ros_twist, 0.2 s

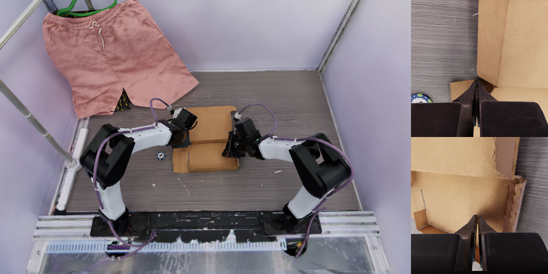R 280 -82 19, 42 46 -78, 7 -87 -48, 0. L 331 93 19, 51 0 -86, 8 -100 4, 0. Camera -170 -9 944, 50 0 -87, -1 -100 -1

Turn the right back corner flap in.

right_twist: {linear: {x: 0.001, y: 0.003, z: 0.000}, angular: {x: 0.00, y: 0.00, z: 0.00}}
right_gripper: {position: 0.000}
left_twist: {linear: {x: 0.002, y: 0.001, z: 0.000}, angular: {x: 0.01, y: -0.01, z: 0.01}}
left_gripper: {position: 0.000}
